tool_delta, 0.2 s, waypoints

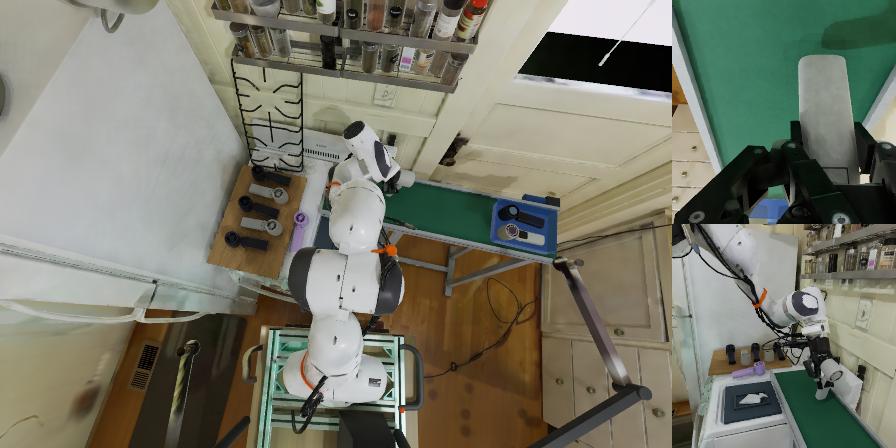R 209 994 473, 49 86 -9, 17 1 99, 39. Camera 1152, -1 95 31, 100 1 0

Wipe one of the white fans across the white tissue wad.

R485518508503479505461
